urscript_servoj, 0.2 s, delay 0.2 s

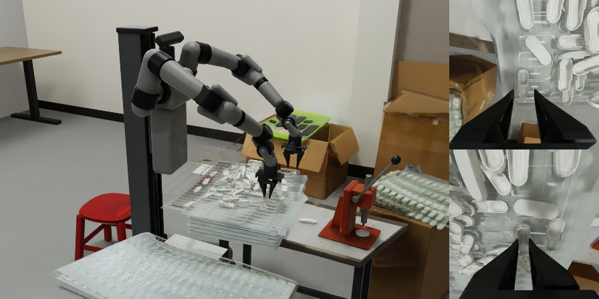R joints -69 10 -95 -74 30 46 -42, 412 -12 97, -8 -1 -100, 100 5 -8, 18. L joints -64 48 -83 -79 11 15 -51, 445 259 124, 0 -14 -99, -100 -2 0, 36. Camera 872 -1632 899, -35 87 -34, 93 37 0
servoj([-1.2051, 0.1739, -1.6511, -1.2844, 0.5228, 0.8075, -0.7249]) # right
rq_move(205) # right
servoj([-1.1132, 0.8394, -1.4405, -1.3815, 0.1957, 0.2575, -0.8867]) # left
rq_move(153) # left

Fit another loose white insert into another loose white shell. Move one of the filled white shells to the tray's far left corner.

servoj([-1.2103, 0.1775, -1.6509, -1.2862, 0.5216, 0.8046, -0.7376]) # right
rq_move(223) # right
rq_move(151) # left
